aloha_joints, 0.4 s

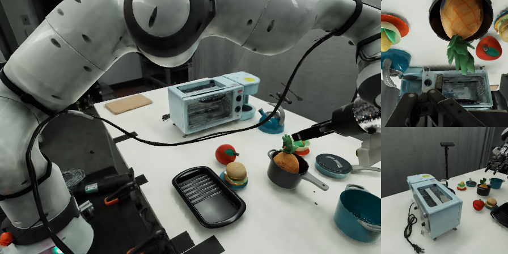R joints -13 52 -27 -66 60 81 -130, 664 -169 206, 3 74 -68, -100 8 4, 72. Camera 101 -452 554, 45 74 -50, 84 -54 -4
[-0.226, 0.908, -0.477, -1.155, 1.050, 1.421, -2.262, 0.86]

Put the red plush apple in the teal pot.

[0.286, 0.399, -0.585, -1.858, 0.736, 1.979, -2.026, 1.00]
